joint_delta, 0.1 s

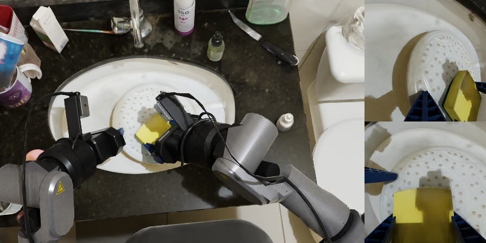R joints -25 -31 34 -113 142 -65 103, 379 9 -13, 36 55 -75, 65 -73 -22, 67. L joints -5 4 -2 -122 -152 -82 -108, 391 93 -8, 52 -43 -74, 2 -86 51, 0. Camera 122 -19 990, 27 -3 -96, -9 -100 0

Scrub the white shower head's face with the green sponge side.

R524497508484540528497459 L507503497510497495500500
